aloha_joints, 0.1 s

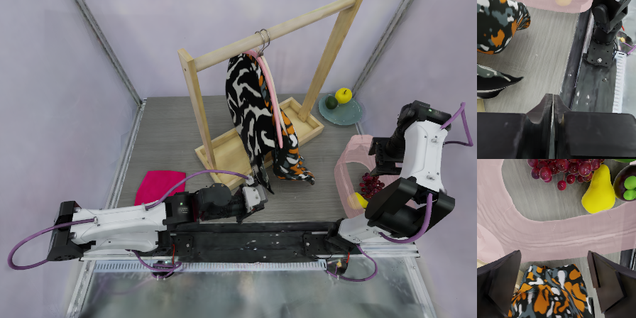R joints -30 87 87 -82 13 72, 236 -444 199, 0 -25 -97, -98 20 -5, 79. L joints -77 61 44 -4 -1 0, 83 -41 220, 22 -91 -36, -97 -23 0, 0. Camera -113 16 852, 50 2 -87, -1 -100 -2
[-1.341, 1.060, 0.767, -0.078, -0.010, 0.006, 0.00, -0.520, 1.522, 1.510, -1.434, 0.227, 1.250, 0.91]

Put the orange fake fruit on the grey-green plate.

[-1.341, 1.060, 0.767, -0.078, -0.010, 0.006, 0.00, -0.579, 1.503, 1.454, -1.538, 0.226, 1.314, 0.92]
